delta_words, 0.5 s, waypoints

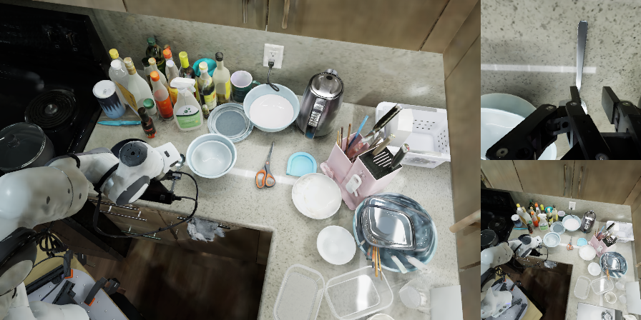R -263 1123 521, 5 97 24, -98 0 18, 29. Camera 1223, -1 89 46, 100 1 0

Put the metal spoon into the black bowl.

R right 1 down 21 away 6 tipleft 1 open 1
